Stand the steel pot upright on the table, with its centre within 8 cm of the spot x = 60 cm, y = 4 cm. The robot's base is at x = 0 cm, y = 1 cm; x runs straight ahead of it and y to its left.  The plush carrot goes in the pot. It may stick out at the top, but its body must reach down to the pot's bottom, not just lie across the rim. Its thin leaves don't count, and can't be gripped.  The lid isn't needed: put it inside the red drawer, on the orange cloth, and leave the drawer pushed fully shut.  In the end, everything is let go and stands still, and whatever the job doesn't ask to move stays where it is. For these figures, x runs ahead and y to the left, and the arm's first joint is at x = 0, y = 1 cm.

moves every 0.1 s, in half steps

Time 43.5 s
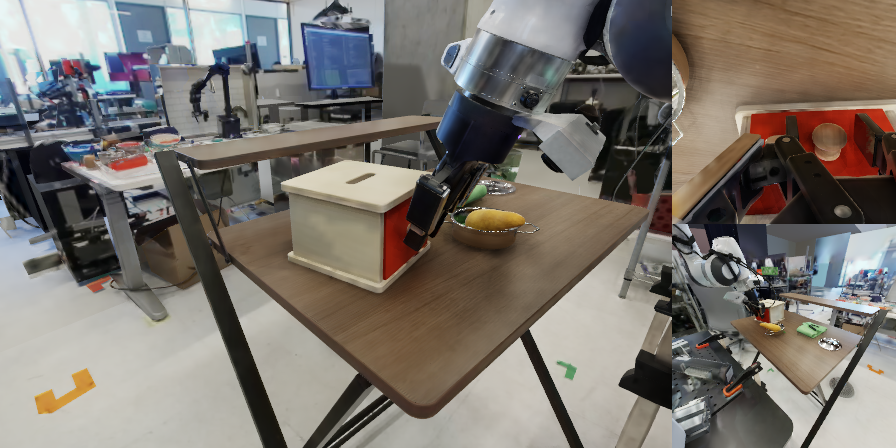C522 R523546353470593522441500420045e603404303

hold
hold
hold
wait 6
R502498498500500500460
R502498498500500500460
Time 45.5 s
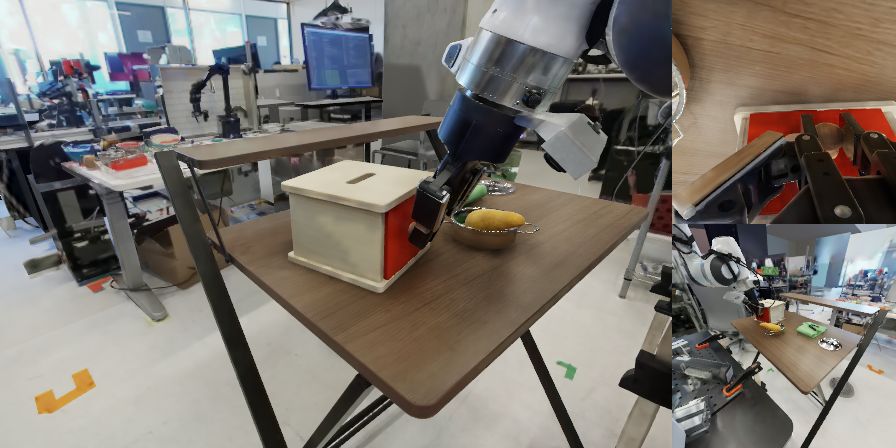C522 R523546353470593522441500419023e604403302

R512500490
R526500482
R545502467
R561502455
R571502449
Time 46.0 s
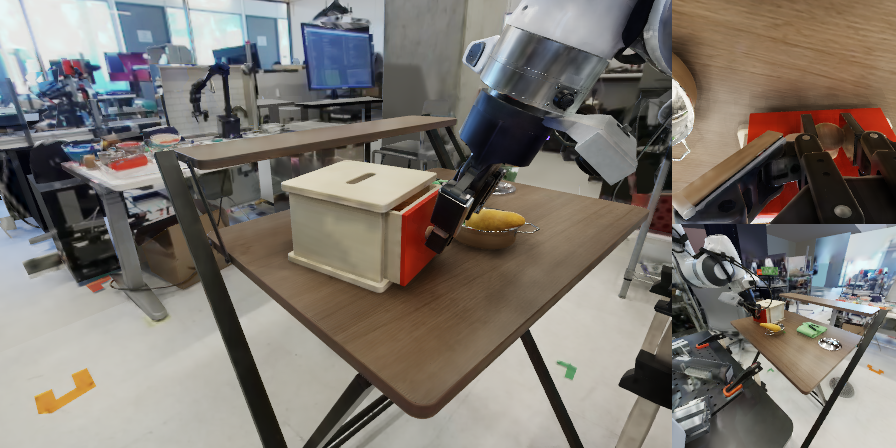C522 R529546349469593522441500419023e605401301

R571502449
R565500453
R545500467
R536500473
R530500480
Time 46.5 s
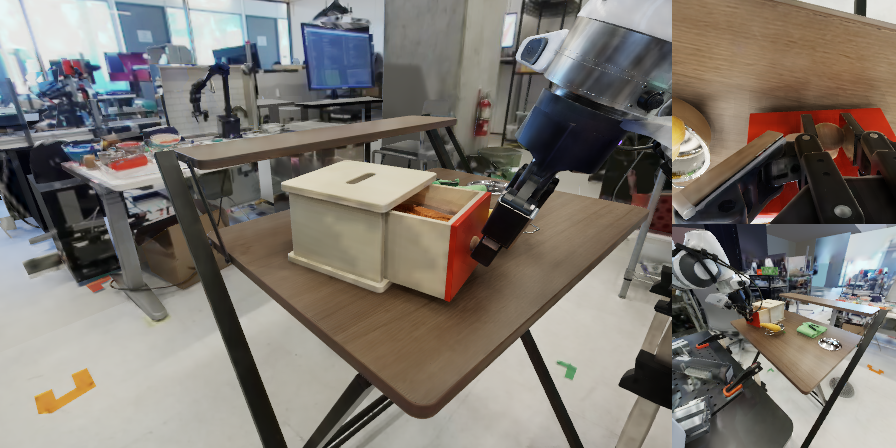C522 R539546341470593522441500419023e608398298

R526500482
R522500486
R520500488
R516500490
R516500490
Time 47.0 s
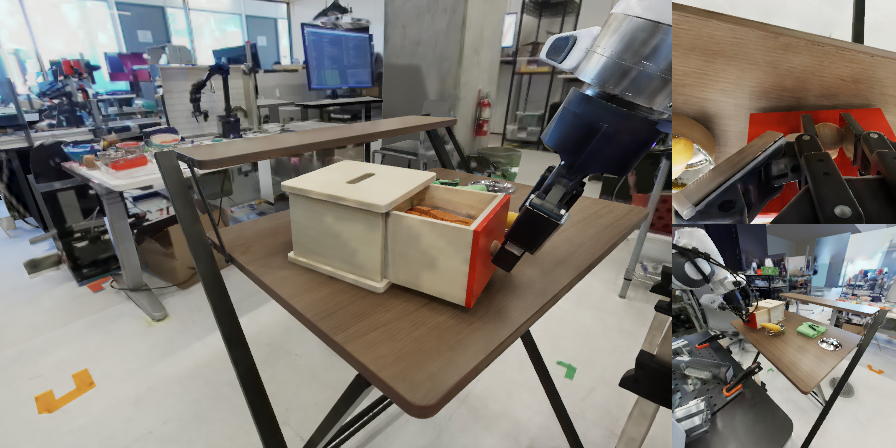C522 R543546338470593522441500419023e609396296

R516500490
R512500492
R508500496
hold
hold
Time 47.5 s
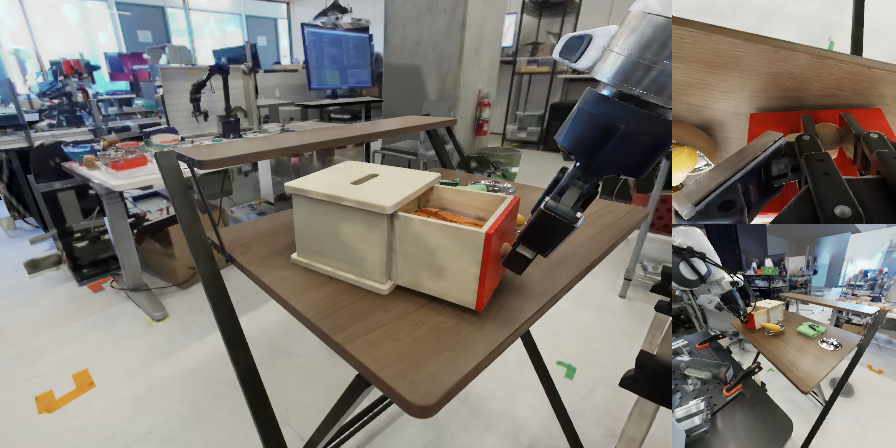C522 R545546337470593522442500419023e610396296

hold
hold
R498500502500502500529
R498500502500502500529
R498500502500502500528
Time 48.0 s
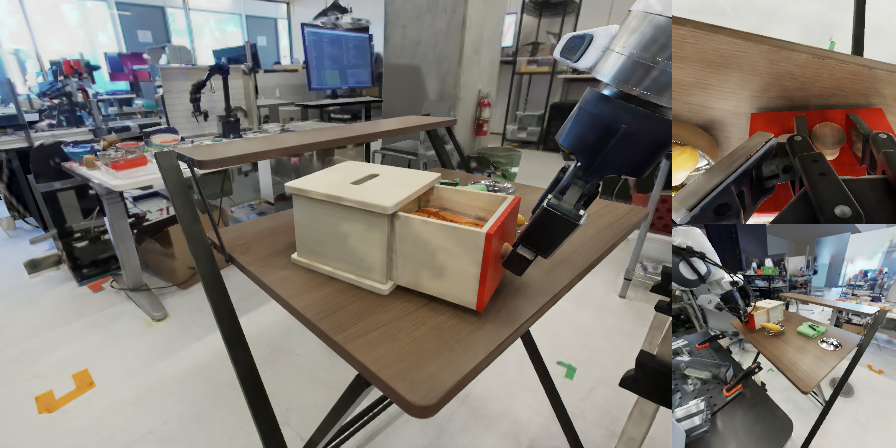C522 R545546337470593522442500419037e610396295

R498500500500502500519
R498502500500502500510
R498502498
hold
hold
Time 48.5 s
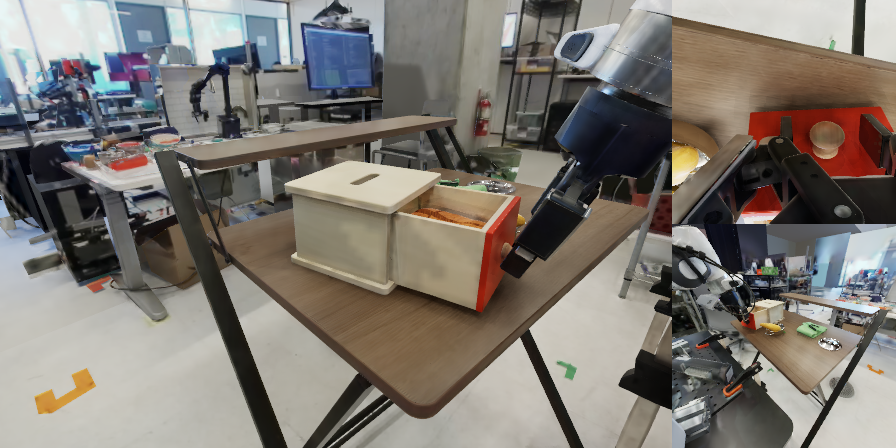C522 R545545337470593522441500419052e610396295

hold
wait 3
R510494494494498492500
R520488486488498484500
R528478480484498478508
R530466478482498476508
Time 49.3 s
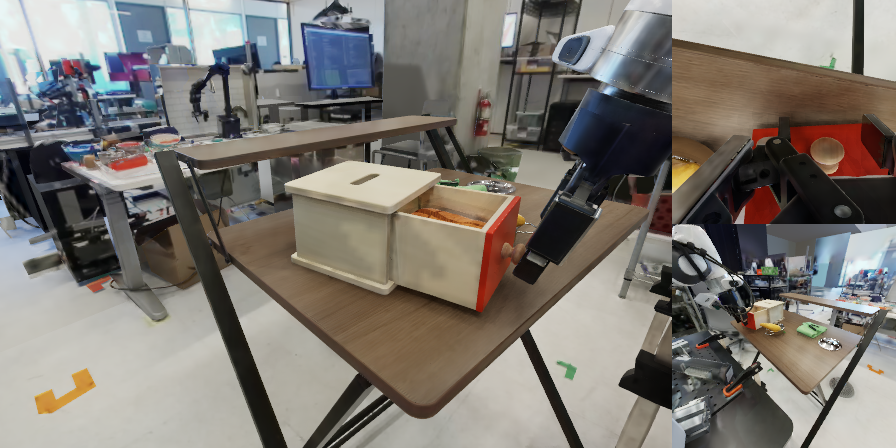C522 R548546335477596518440500420057e613394294

R534446487484498478507
R538432495486496480500
R544410521488494484500
R551394543492492488500
R549410567494492492500
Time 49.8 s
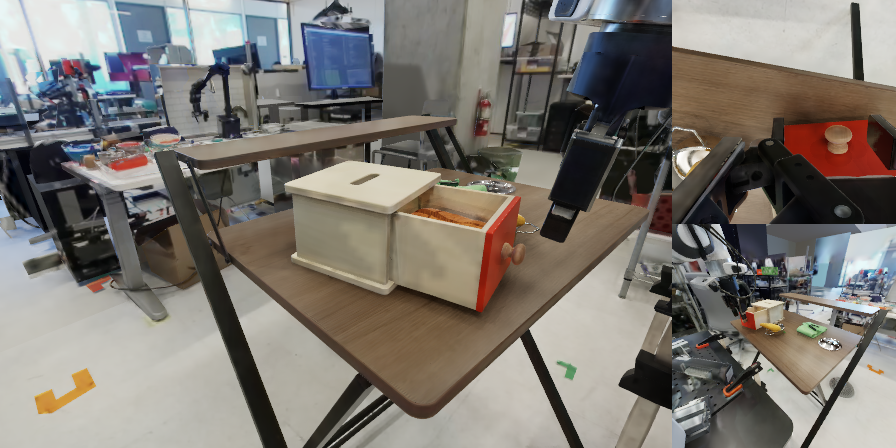C522 R554534337487599510438500421062e625386294

R545434581496492494500
R541460581496492496500
R533484589498492494500
R526496596498494494500
R518500604496494494500
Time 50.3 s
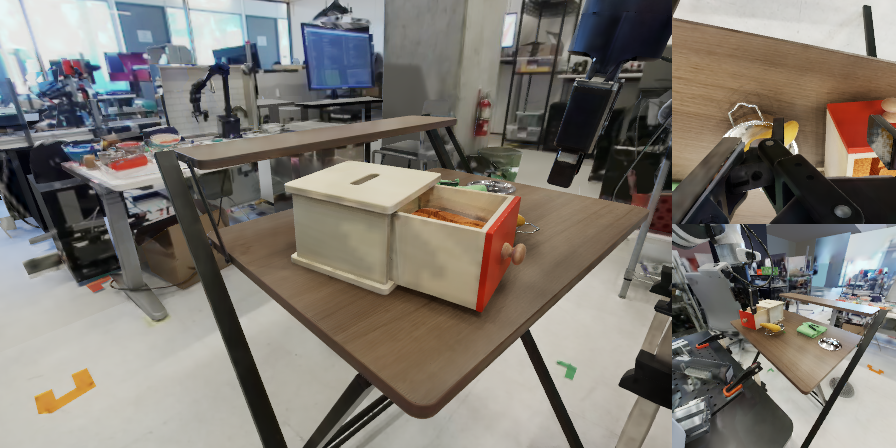C522 R561527350488599508439500421062e634383296

R507504584498494494500
R505510588498494494500
R505514590498492494500
R508516600498492494500
R505514584498494494500
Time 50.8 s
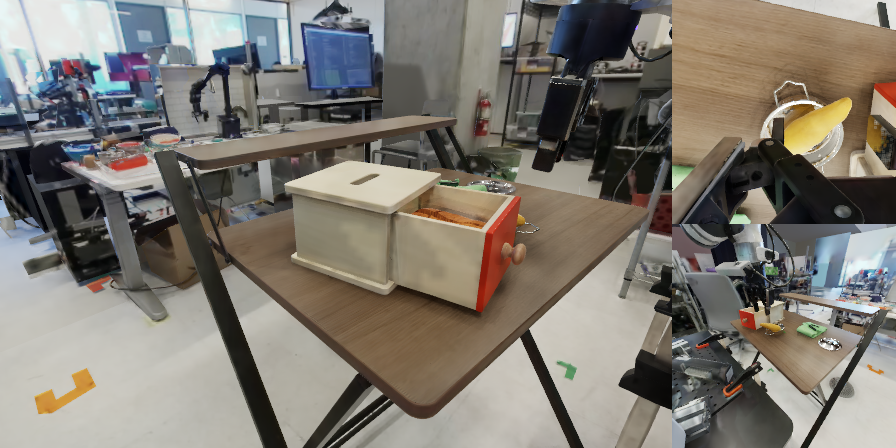C522 R564527366490599507439500421062e631385301

R505514588496494494500
R505516590496494494500
R506516600496494496500
R503516582496494496500
R503518586496494496500
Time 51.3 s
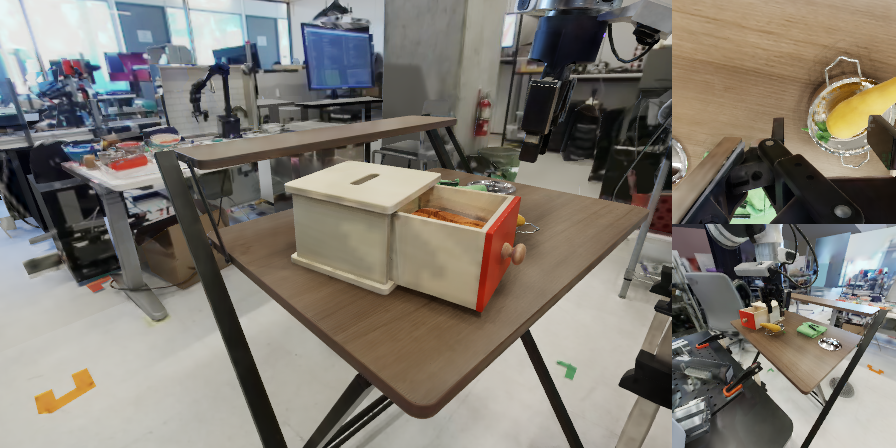C522 R567528381493600506439500421062e627388306

R503518588496492496500
R504518600496492496500
R503518582496494496500
R505522586496494496500
R505528588494494496500
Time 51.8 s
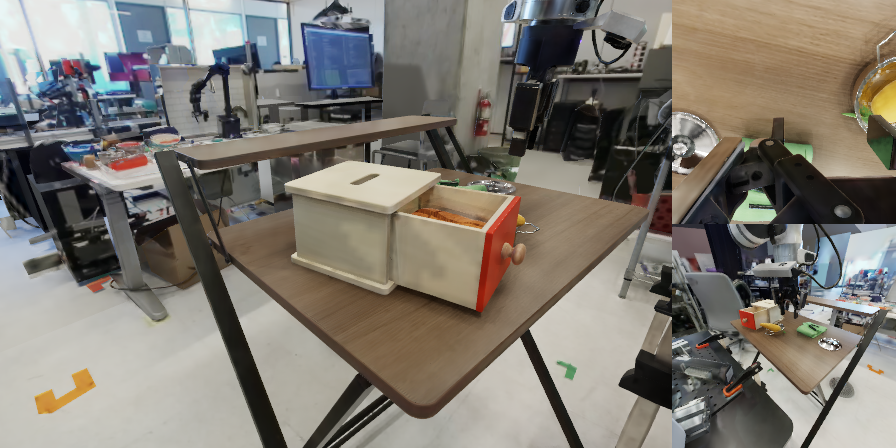C522 R570529394495600505439501421062e624393313

R508530598494494496500
R505528582494494498500
R507534584496494498491
R507538586494494498491
R510542596494494496494
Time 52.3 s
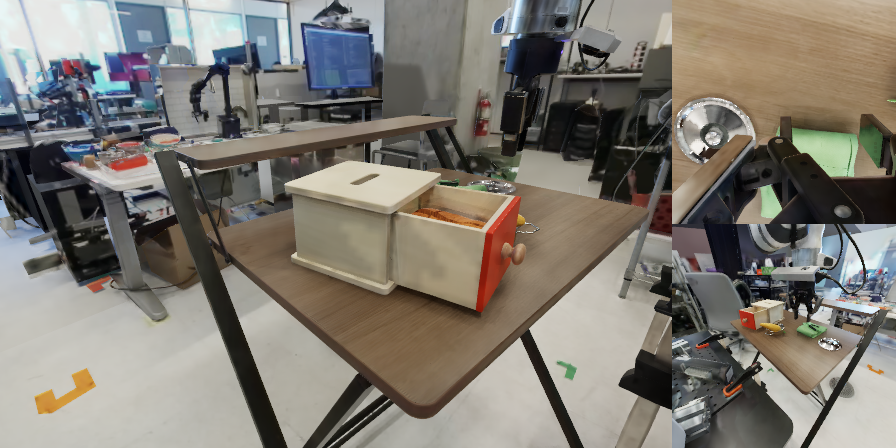C522 R573532408497600504439501421052e620399320

R505536580494494498500
R507540584496494498493
R509542588494494498493
R510544592494494498500
R507540580494494500500
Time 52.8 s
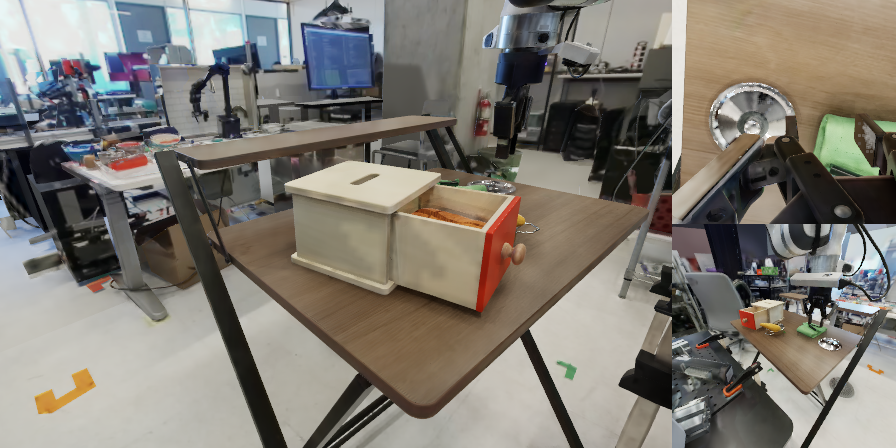C522 R576536421499600503439502421045e618406328

R507540574494494500494
R505538564494494500494
R503534558494494500500
R501532554496494500500
R501528546496494502500
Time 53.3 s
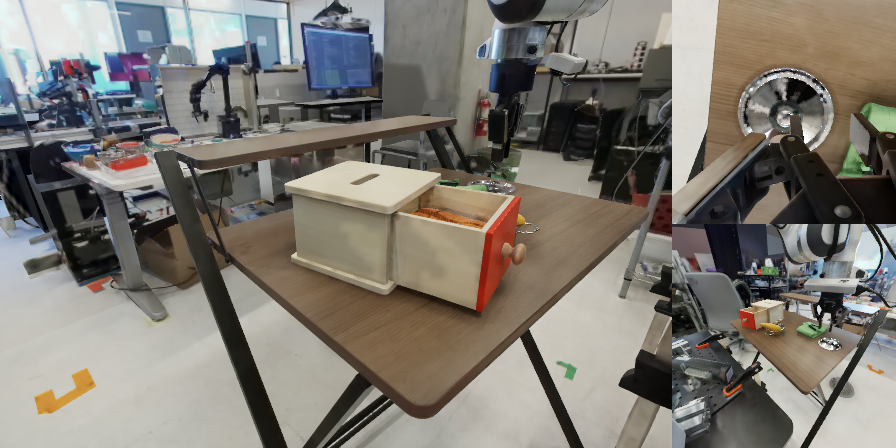C522 R578539431500600502439502421039e617413334

R503526540496494502500
R503526534494494502500
R503524532494496502500
R503524532494496502500
R503524532496496502500
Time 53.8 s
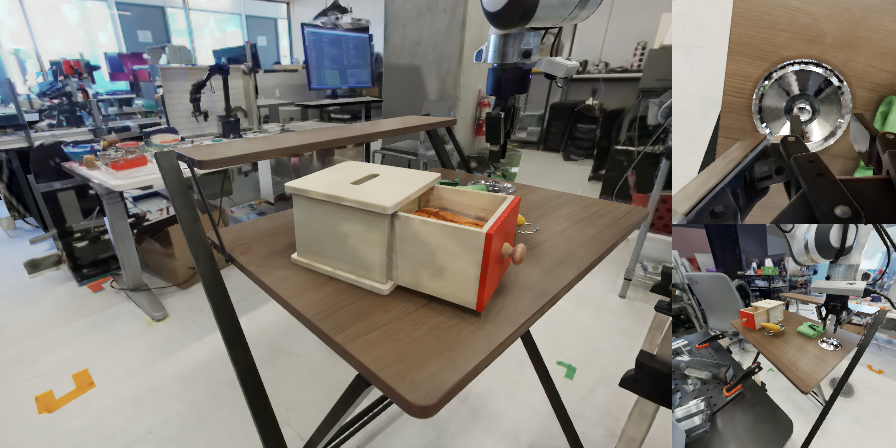C522 R579541435501600502439502421039e617417337

R502522526496494502500
R502520520496494502500
R500518514496494502500
R500516512496496502500
R500516510496496502500
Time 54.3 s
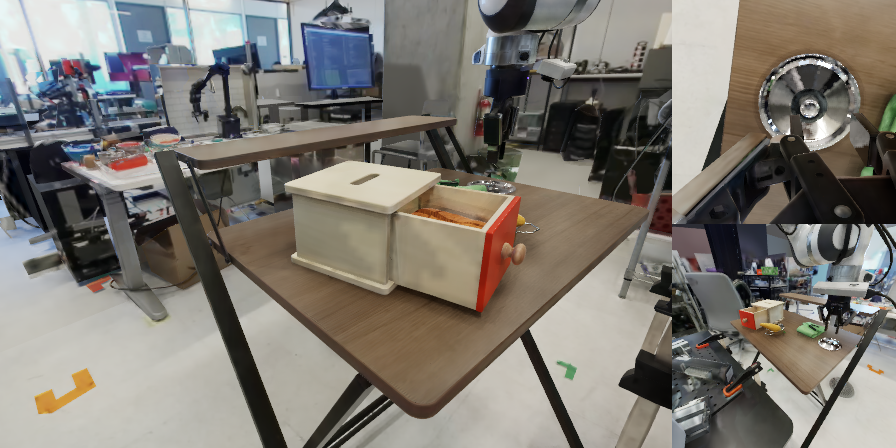C522 R579541436501600502440502420039e617419338

R502516510496496502500
R502516510496496502500
R504512508
R502506506
hold
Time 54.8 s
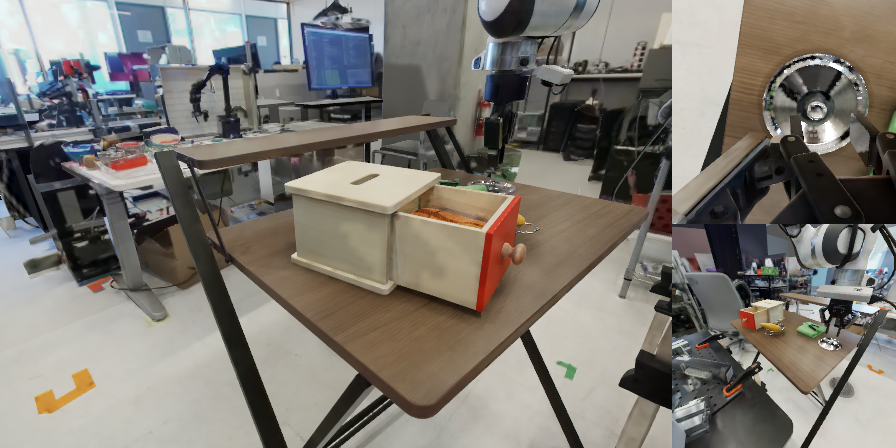C522 R580544438500600500441500419039e618421340

R496498498
R496496496
R500498496
R502498496
R504498496
R504498496
R504498496
R504498496
R504498496
R504498496
R504498496
R504498496
R504498498
R504498498
R504496500
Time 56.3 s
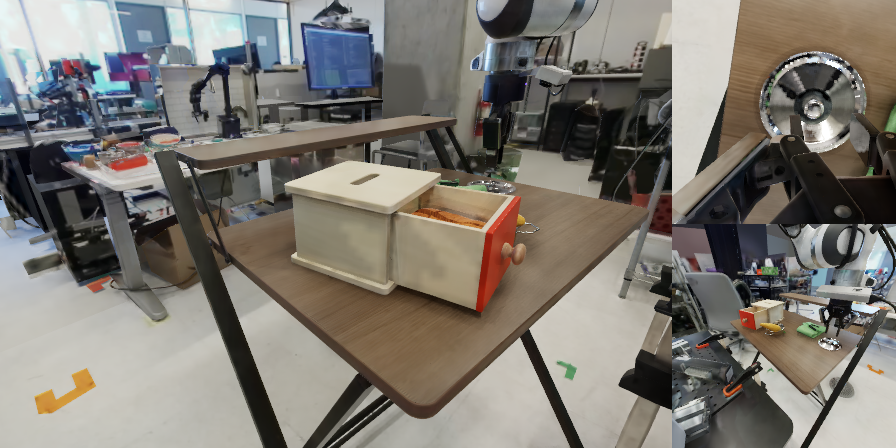C522 R579544438500600500441500419039e618421340

R502496500
R502496500
hold
hold
hold
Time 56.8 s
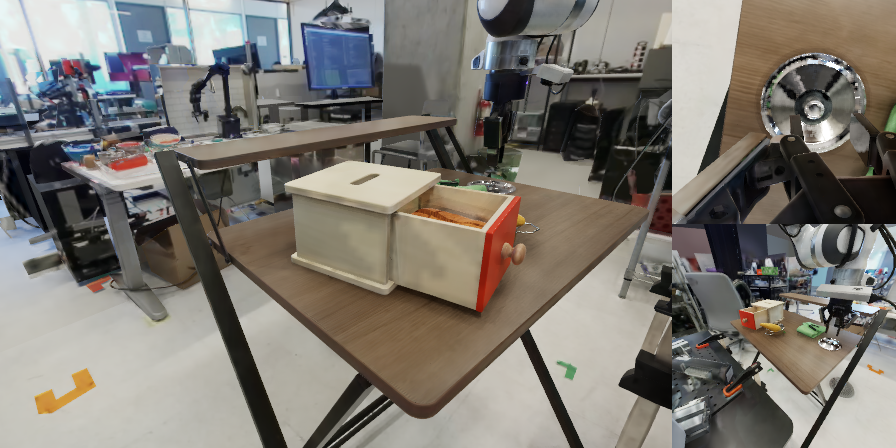C522 R579543438500600500441500419039e618421340

hold
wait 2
R498520502500500500492
R498534504500500500492
R498546506500500500495
R496552510
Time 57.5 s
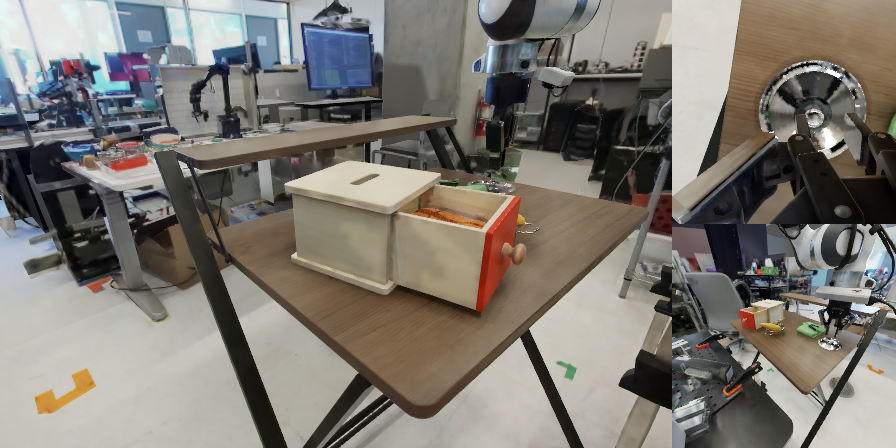C522 R580546436501600499441499419031e618421340

R492544514
R490540516
R486536518
R484534520
R484536520504500504500
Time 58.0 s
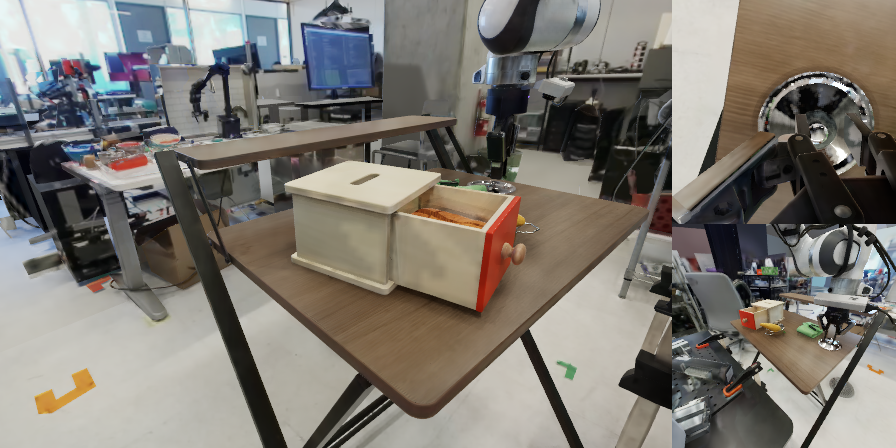C522 R581550436502600498441500419031e617424341

R482538520504500506500
R482538520504500506500
R482532520502500506500
R484526520
R482520522502502506500
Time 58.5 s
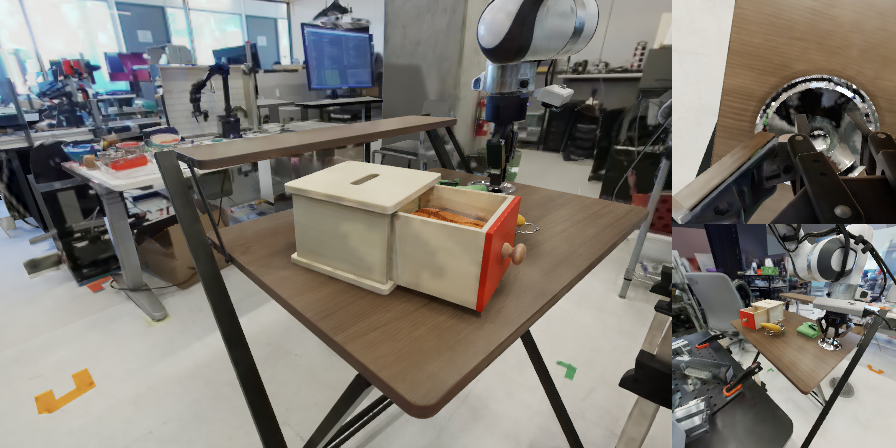C522 R581553435503600499442500419031e616425342

R482518522502502506500
R482518522502502506500
R484518522502502506500
R486516520502502506500
R490514516
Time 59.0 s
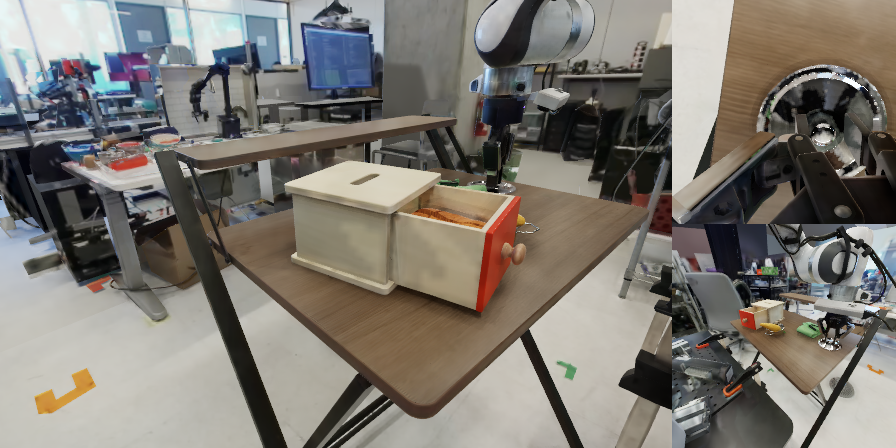C522 R580555438501600500441500419031e616427343

R492508510
R494502504
R496500498
R498500494
R500500494
R500500494
R500500494
R500500494
R500500494
R500500494
R500500494
R502500494
R502500494
R502500494
R502500494
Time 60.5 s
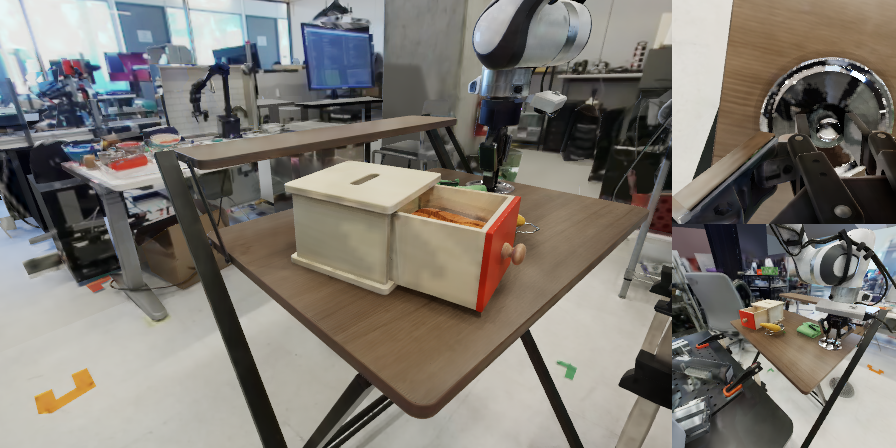C522 R579555439500600500441500420031e617429344

R502500494500498500468
R502500494500498500468
R502500494500498498472
R506502496500500498482
R506502496500500498482
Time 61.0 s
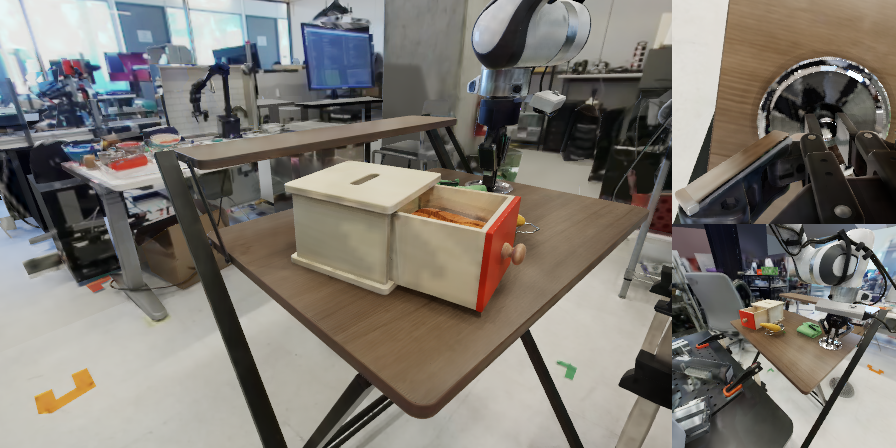C522 R578555439499600500441500419017e617428343

R508502496500500498482
R508502496
R508502496
R508502496
R508502496
R506480496
R506458494
R498422472498500496490
R489388456496500494490
R481368428494500490490
R478362408494502488490
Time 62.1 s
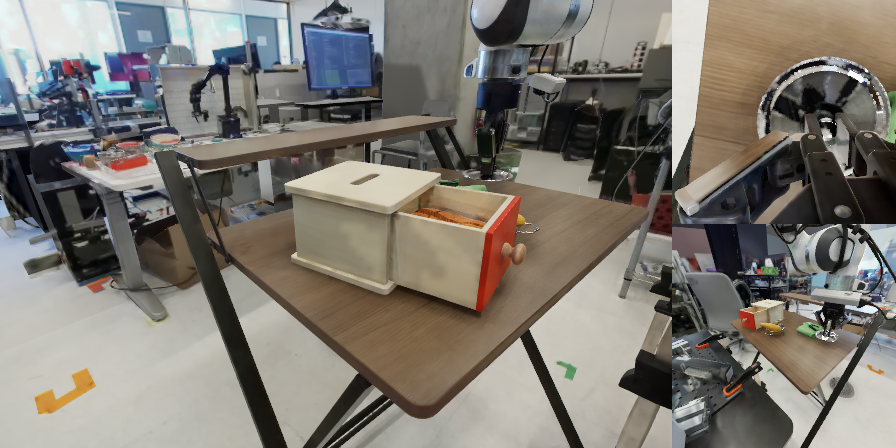C522 R574545433500600499442499419017e616421339

R480386398494502486490
R486414396494502486490
R492436400494502486490
R507456434496504488490
R505458438498504490490
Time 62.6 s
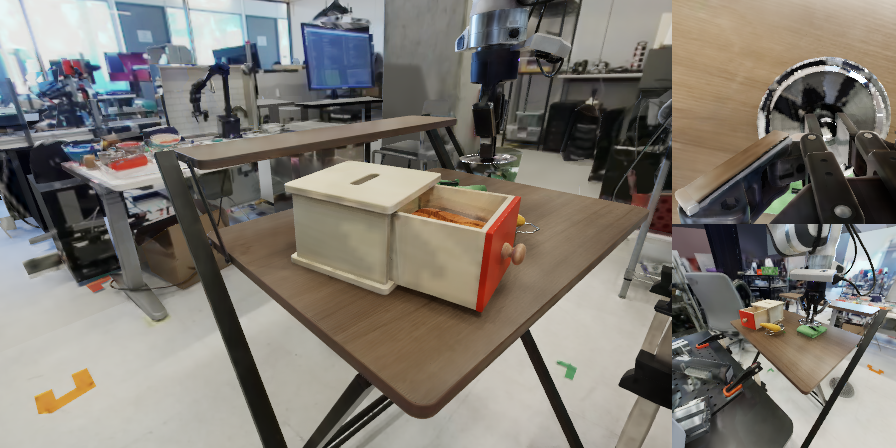C522 R566534415504600495442498418017e615409328

R503456438498504490490
R495450428498504488490
R497452444500504490490
R493450438500502490490
R493450434498502490490
